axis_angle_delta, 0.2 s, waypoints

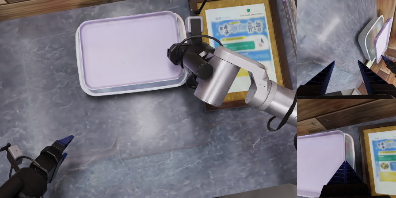R 530 -110 127, 56 12 -82, -6 -98 -18, 3. L 295 276 115, 48 -37 -79, 60 -52 61, 76. Camera 292 32 1011, 11 -2 -99, -18 -98 0

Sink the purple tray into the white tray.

right position: 0.3 0.0 -0.9; rotation: 0.44 -0.85 0.31 0.4; gripper: 0.0
left position: 0.0 0.0 0.1; rotation: 0.69 -0.72 0.05 0.4; gripper: 7.5
